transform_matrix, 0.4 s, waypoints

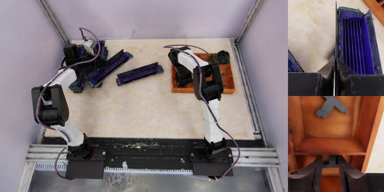R 399 -194 22, -3 -37 -93, -100 -1 4, 27. L 450 226 172, 65 -68 -35, -62 -73 29, 4. Camera -184 -40 956, 48 6 -88, 3 -100 -6
right matrix: 0.027 -0.999 -0.032 0.399 -0.928 -0.013 -0.372 -0.194 0.372 0.040 -0.927 0.022; gripper: 0.027
left matrix: 0.449 -0.618 0.645 0.450 -0.028 -0.732 -0.681 0.226 0.893 0.288 -0.346 0.172; gripper: 0.004

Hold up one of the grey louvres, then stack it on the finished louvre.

right matrix: 0.033 -0.998 -0.049 0.395 -0.938 -0.014 -0.346 -0.187 0.345 0.058 -0.937 0.018; gripper: 0.026
left matrix: 0.375 -0.813 0.445 0.422 -0.124 -0.520 -0.845 0.156 0.919 0.262 -0.296 0.153; gripper: 0.000
